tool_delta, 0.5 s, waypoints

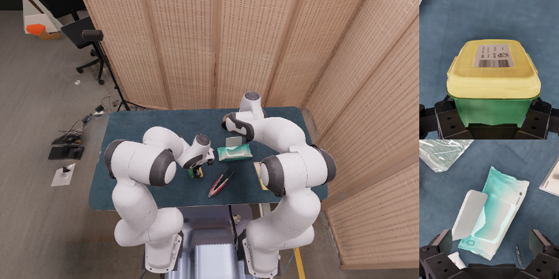R 208 1052 681, 0 100 0, 53 -1 -85, 85. L -71 1188 515, -18 98 -6, 31 0 -95, 62. Camera 1242, 2 85 53, 100 -2 0

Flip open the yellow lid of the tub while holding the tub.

R500500500500501500501 L490497490499527500460
